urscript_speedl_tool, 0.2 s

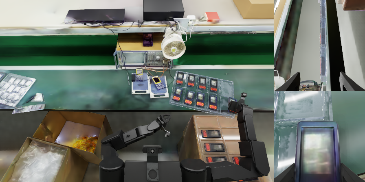R 661 1062 587, 12 76 64, 95 10 -29, 53. L 201 1081 510, 83 0 55, 1 100 0, 49. Camera 1860, -2 83 56, 100 3 0

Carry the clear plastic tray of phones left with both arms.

speedl(in_tool([-0.014, -0.060, 0.011, -0.34, -0.14, -0.21]), a=5) # right
rq_move(188) # right
speedl(in_tool([0.000, 0.000, 0.000, 0.00, 0.00, 0.00]), a=5) # left
rq_move(128) # left
